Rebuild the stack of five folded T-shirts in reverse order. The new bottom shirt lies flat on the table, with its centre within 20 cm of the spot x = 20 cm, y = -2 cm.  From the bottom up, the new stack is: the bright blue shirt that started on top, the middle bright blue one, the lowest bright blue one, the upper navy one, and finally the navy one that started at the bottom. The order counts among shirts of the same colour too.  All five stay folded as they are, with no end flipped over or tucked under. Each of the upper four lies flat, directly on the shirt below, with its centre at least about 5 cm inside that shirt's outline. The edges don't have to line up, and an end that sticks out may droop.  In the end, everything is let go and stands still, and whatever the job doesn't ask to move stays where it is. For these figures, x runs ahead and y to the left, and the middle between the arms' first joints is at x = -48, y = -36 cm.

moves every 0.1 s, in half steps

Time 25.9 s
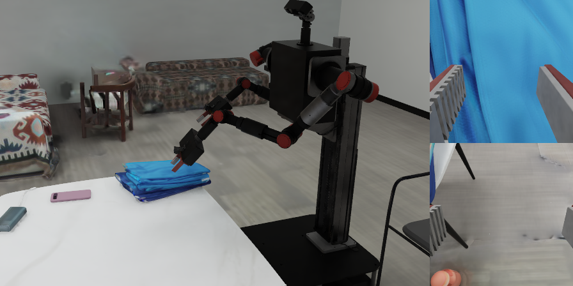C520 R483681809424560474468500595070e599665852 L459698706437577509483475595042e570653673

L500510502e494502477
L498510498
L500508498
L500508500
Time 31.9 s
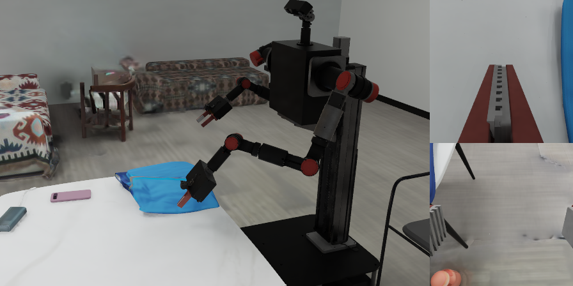C520 R483681809424560474468500595070e599665852 L470703631438579496479488597000e584662626

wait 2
L498502512502500502533
L496506526506498503533
L492514551511496506540
L488520573517494509528
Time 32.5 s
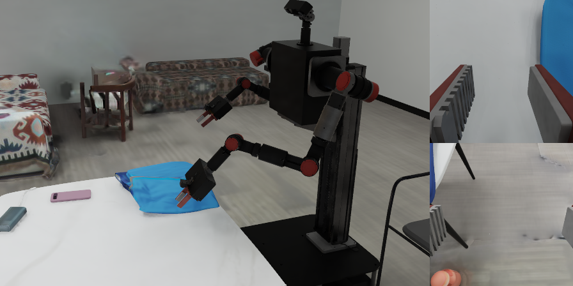C520 R483681809424560474468500595070e599665852 L469704637436577499478483596032e585663629

L489528581513494506521
L489532577510496504509
L491526557
L495518534
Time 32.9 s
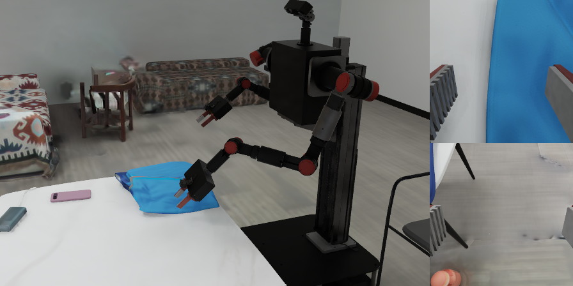C520 R483681809424560474468500595070e599665852 L467710652434575503476475594052e585667639

L498508514
L499502504
hold
hold
L500504502
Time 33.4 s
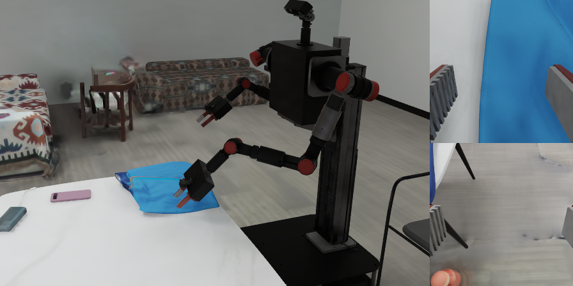C520 R483681809424560474468500595070e599665852 L466711653433575503476475594052e585667640

L499506504
L499508504
L500508502
L500506502
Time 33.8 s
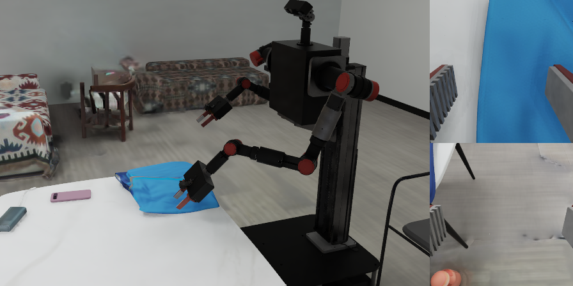C520 R483681809424560474468500595070e599665852 L466712654433575503476475594052e585667641

L500506502
L500508500
L500508500
L500506500
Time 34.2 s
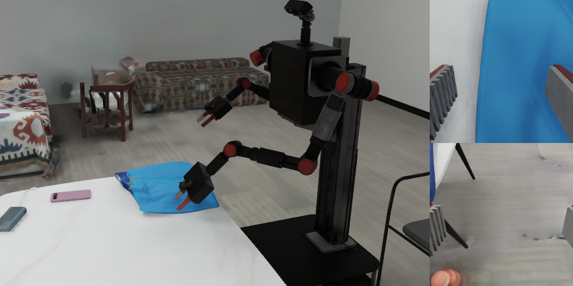C520 R483681809424560474468500595070e599665852 L466714654433575503476475594052e585667641

L500508500
L500508500
L500508500
L500508500
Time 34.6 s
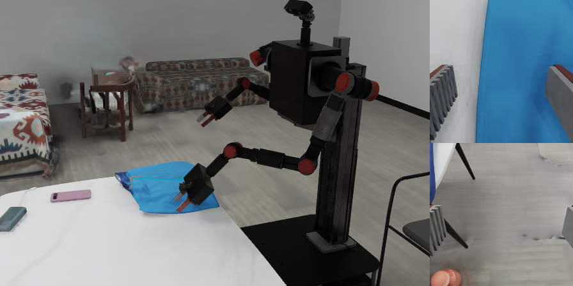C520 R483681809424560474468500595070e599665852 L466715654433575503476475594052e585667641

L500508500
L500508500
L500510500
L500508500
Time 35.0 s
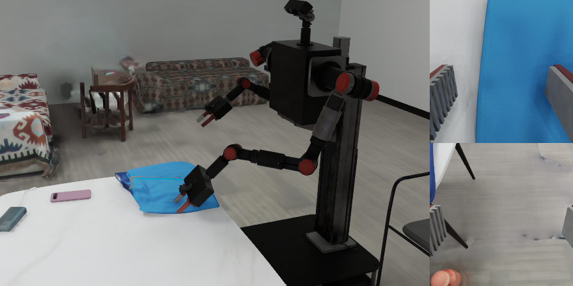C520 R483681809424560474468500595070e599665852 L466717655433575503476475594052e586667641

L500508500
L500508500
L500508500
L500500500
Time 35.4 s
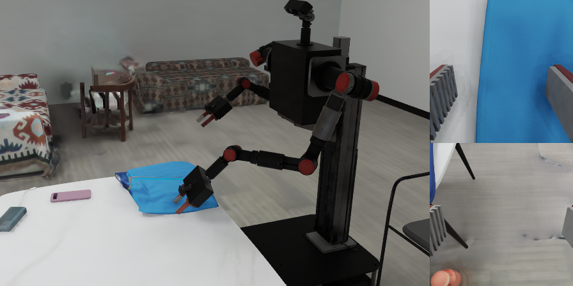C520 R483681809424560474468500595070e599665852 L465717655433574503476475594052e586667642

L500500500
hold
L502500500
L502498498
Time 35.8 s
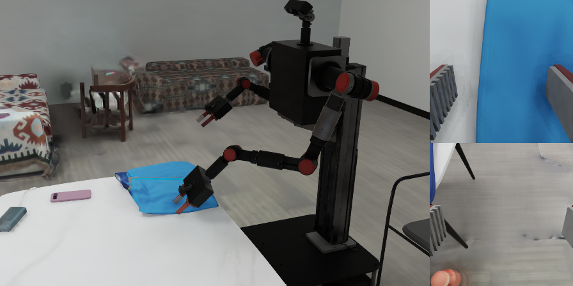C520 R483681809424560474468500595070e599665852 L465718655433574503476475594052e586667642

hold
hold
hold
L500498500500500500469
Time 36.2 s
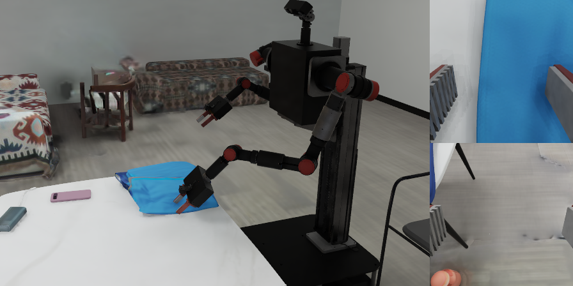C520 R483681809424560474468500595070e599665852 L465717655433574503476475594048e586667642

L500496498500500500469
L501498496500498500460
L500498498500500500469
L500498500500500500481
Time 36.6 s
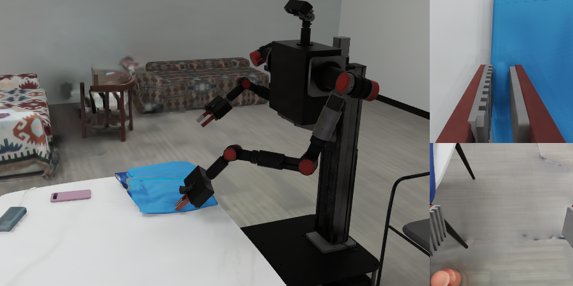C520 R483681809424560474468500595070e599665852 L466718654434575502476475594009e586667642

L500500500500500500492
L500500500500500500492
L500500500500500500492
L500484498
L501470496
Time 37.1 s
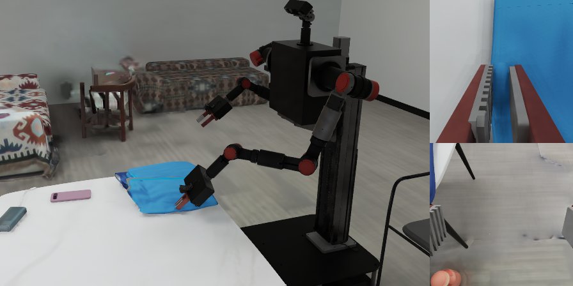C520 R483681809424560474468500595070e599665852 L466716654434575502476475594009e586667641

L505454470490498498492
L509442447481496495492
L512462417475496494492
L515488395473496494492
